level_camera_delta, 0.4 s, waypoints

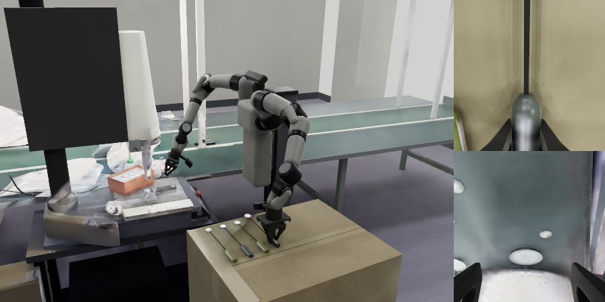R -320 839 1979, -42 91 -4, 9 0 -100, 60. L 159 769 1203, -1 100 0, 90 1 43, 17. Base. Camera 867, 0 34 94, 100 0 0

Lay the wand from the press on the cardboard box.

R499500500500500500499 L500502500499499500483 B500500500
